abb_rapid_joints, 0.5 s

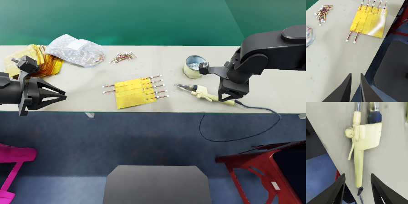R joints -85 49 111 -110 -76 7 68, 473 -206 45, -1 0 -100, 95 -32 -1, 43. L joints 80 -85 -108 111 63 -27 -15, 438 303 83, 37 -61 -70, -86 -51 -2, 15. Torso joints 120. Base. Camera 217 26 426, 50 0 -86, 1 -100 0
T_ROB_R: MoveAbsJ [-85.2,49.0,110.5,-109.9,-75.7,7.4,68.4], vmax, fine, tool0;
T_ROB_R: g_MoveTo 43.5;
T_ROB_L: MoveAbsJ [79.7,-84.9,-108.2,110.8,62.8,-26.7,-14.6], vmax, fine, tool0;
T_ROB_L: g_MoveTo 14.6;
Set_torso [120.0];
Set_base [0.0,0.0,0.0];

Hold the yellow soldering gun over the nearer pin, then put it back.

T_ROB_R: MoveAbsJ [-84.4,48.3,110.9,-108.9,-73.9,6.5,66.6], vmax, fine, tool0;
T_ROB_R: g_MoveTo 44.2;
T_ROB_L: g_MoveTo 14.3;
